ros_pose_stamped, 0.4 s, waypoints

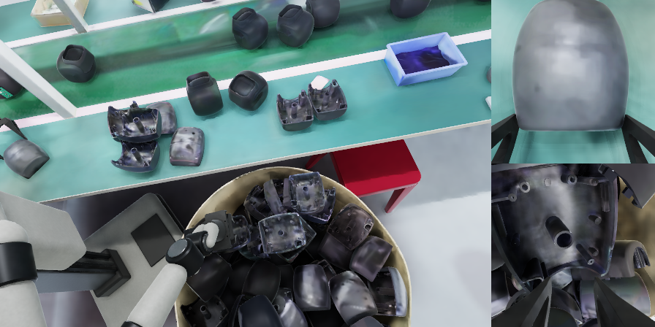R 399 -302 -59, 36 -6 -93, 48 87 13, 36. L -3 372 27, 17 -69 -71, -97 -24 0, 88. Camera 408 -480 752, 18 36 -92, 77 -63 -10
right_pose: {position: {x: 0.3986, y: -0.3016, z: -0.0589}, orientation: {x: 0.259, y: 0.948, z: 0.019, w: 0.184}}
right_gripper: {position: 0.0359}
left_pose: {position: {x: -0.0035, y: 0.3722, z: 0.0270}, orientation: {x: 0.729, y: -0.568, z: 0.301, w: 0.235}}
left_gripper: {position: 0.0878}

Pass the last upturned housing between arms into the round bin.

right_pose: {position: {x: 0.3957, y: -0.3021, z: -0.0474}, orientation: {x: 0.259, y: 0.948, z: 0.019, w: 0.184}}
right_gripper: {position: 0.0361}
left_pose: {position: {x: -0.0040, y: 0.3721, z: 0.0380}, orientation: {x: 0.729, y: -0.566, z: 0.302, w: 0.238}}
left_gripper: {position: 0.0463}
